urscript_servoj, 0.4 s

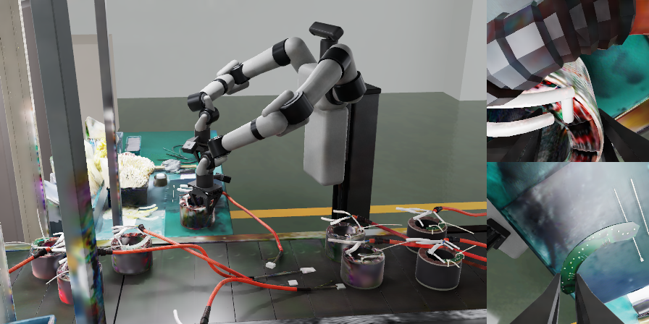R joints -52 43 -56 -102 82 82 19, 400 -143 144, 0 0 -100, 70 -72 0, 13. L joints -63 24 -83 -76 -26 -11 -59, 452 60 58, 2 -1 -100, -50 86 -2, 45. Camera 884 1717 851, -31 -89 -34, -95 32 0
servoj([-0.9066, 0.7451, -0.9837, -1.7873, 1.4280, 1.4376, 0.3350]) # right
rq_move(219) # right
servoj([-1.1034, 0.4256, -1.4448, -1.3300, -0.4532, -0.1917, -1.0215]) # left
rq_move(127) # left

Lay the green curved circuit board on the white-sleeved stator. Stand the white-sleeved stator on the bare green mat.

rq_move(255) # right
servoj([-1.1831, 0.4795, -1.4433, -1.4111, -0.3804, -0.1977, -1.0868]) # left
rq_move(124) # left
